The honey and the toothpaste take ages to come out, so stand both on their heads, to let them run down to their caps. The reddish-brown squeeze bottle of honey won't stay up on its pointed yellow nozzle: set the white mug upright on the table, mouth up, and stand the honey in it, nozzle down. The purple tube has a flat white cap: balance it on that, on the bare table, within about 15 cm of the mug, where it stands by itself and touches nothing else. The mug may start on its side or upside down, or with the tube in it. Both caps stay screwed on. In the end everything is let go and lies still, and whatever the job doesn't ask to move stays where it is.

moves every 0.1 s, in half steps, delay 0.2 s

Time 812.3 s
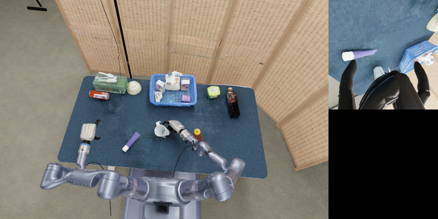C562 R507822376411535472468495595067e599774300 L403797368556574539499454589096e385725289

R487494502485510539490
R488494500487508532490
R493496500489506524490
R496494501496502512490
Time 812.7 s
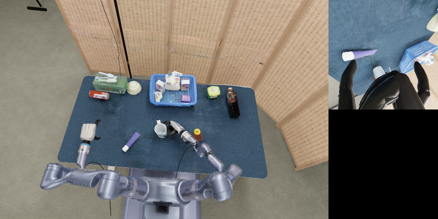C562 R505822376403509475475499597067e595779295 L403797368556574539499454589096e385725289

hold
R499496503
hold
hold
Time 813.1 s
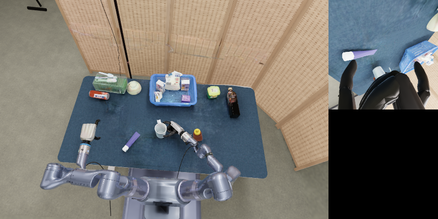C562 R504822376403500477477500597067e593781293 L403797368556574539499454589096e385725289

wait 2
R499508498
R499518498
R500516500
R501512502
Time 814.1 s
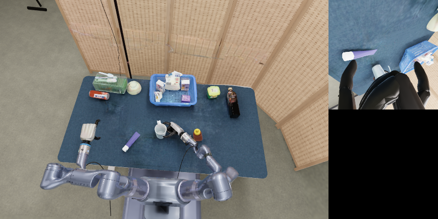C562 R504825376403500477477500597067e590783292 L403797368556574539499454589096e385725289

R500508500
R500506500
R500506500
hold
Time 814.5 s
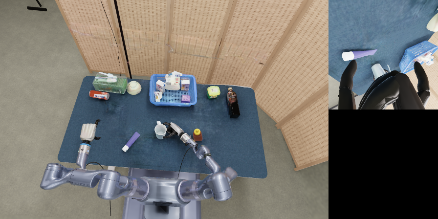C562 R504827376403500477477500597067e589783292 L403797368556574539499454589096e385725289

hold
hold
hold
R500500500500500500533
R500500500500500500533
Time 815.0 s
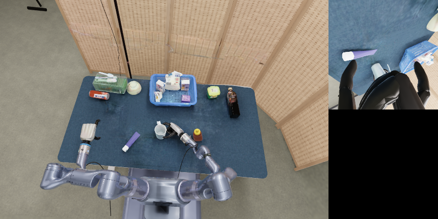C562 R504828376403500477477500597067e588783292 L403797368556574539499454589096e385725289

R500500500500500500524
R500500500500500500507
hold
hold
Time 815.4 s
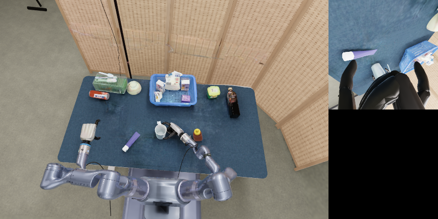C562 R504828376403500477477500597089e589783291 L403797368556574539499454589096e385725289

hold
R517482504500508500500
R534466504500516500500
R552454502502524496500
R559450500505526492500
R544464490516512485500
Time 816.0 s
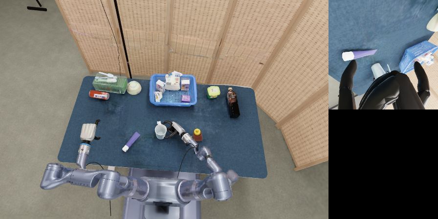C562 R509821377401501486486498599089e591784286 L403797368556574539499454589096e385725289

R528484481522498476500
R516490477525492472500
R514490477526490471500
R514492477526490474500
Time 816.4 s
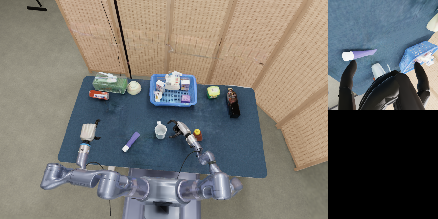C562 R515815375401514490489487599090e594784278 L403797368556574539499454589096e385725289

R514490477526490474500
R514490477525490472500
R514490477525490472500
R514490477527490473500
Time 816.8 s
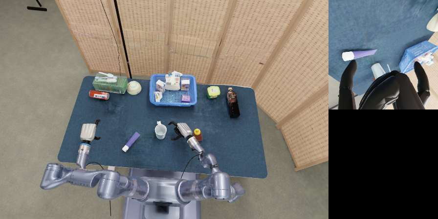C562 R518813371407536488478472593090e595783272 L403797368556574539499454589096e385725289

R512490475527490473500
R512488475526490474500
R512488475525490472500
R514490477525490472500
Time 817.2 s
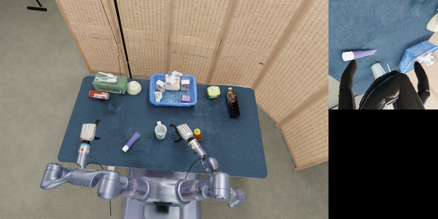C562 R521810367418556491464460584090e596782266 L403797368556574539499454589096e385725289

R512490475526490474500
R512490475526490474500
R514490477526490474500
R512490478525490472500
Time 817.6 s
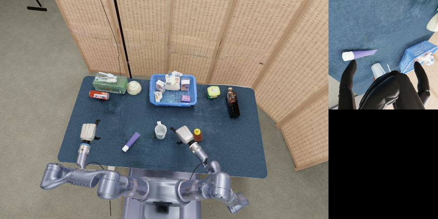C562 R524808362431572498450454573090e596781260 L403797368556574539499454589096e385725289

R515490479525490472500
R512490475527490473500
R514490477526490474500
R515490479524490475500
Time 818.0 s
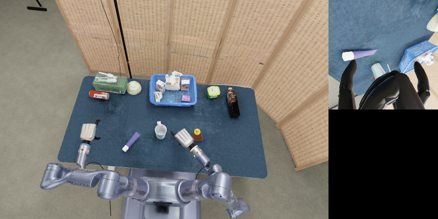C562 R527805357450586511433453558090e595779253 L403797368556574539499454589096e385725289

R517490482526490471500
R525500491526490474500
R532508498526490474500
R539514505526492474500
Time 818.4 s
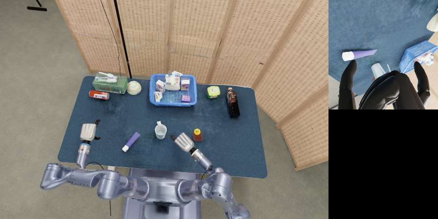C562 R529803354464590523422457545090e593778248 L403797368556574539499454589096e385725289

R538512507527490475500e513494506
R538512507525490476500e521494510
R537512505524490478500
R536512508524490475500
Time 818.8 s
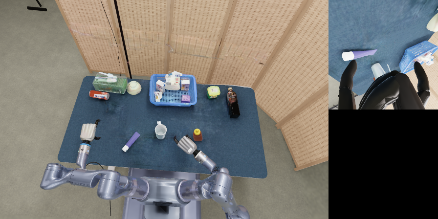C562 R538806356482589542410468530090e593778248 L403797368556574539499454589096e385725289

R537512509526490474500
R536512508526488474500
R538512507526490474500e524494518
R538512507527490475500e528492520
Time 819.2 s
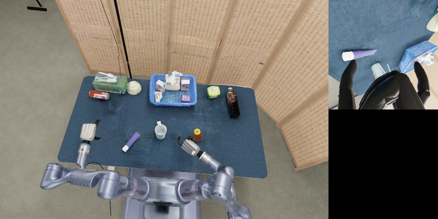C562 R546809358495582558403481518090e596778251 L403797368556574539499454589096e385725289

R538514507525490476500
R536512508524490475500
R533510507522490476500
R522508505513492484500
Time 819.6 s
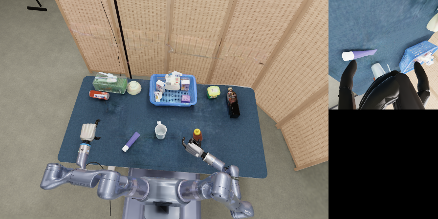C562 R553811359504570571401495510090e599777254 L403797368556574539499454589096e385725289

R519508504511494488500
R518506502515494486500
R518508502511496488500
R514504503511496491500e518492512
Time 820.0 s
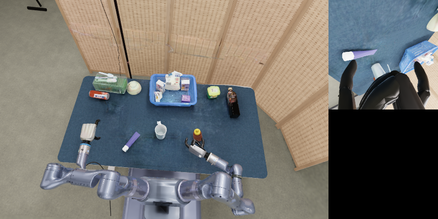C562 R558812360508560579400507505090e601777257 L403797368556574539499454589096e385725289

R511504502507496493500e518490510
R511506502506498494500
R511504502507496493500
R512504504509496492500
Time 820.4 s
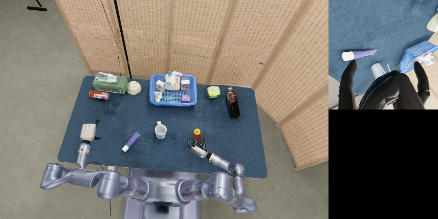C562 R561813361510554584401514504090e603776259 L403797368556574539499454589096e385725289

R507502503506498494500
hold
hold
hold
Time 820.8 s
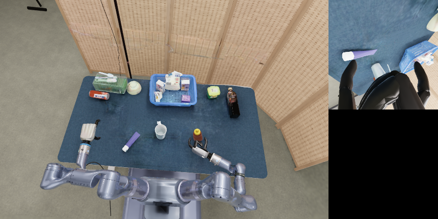C562 R562814361511549586402518502090e604776261 L403797368556574539499454589096e385725289

hold
R502510511
R503518522
R502518529
R501514528
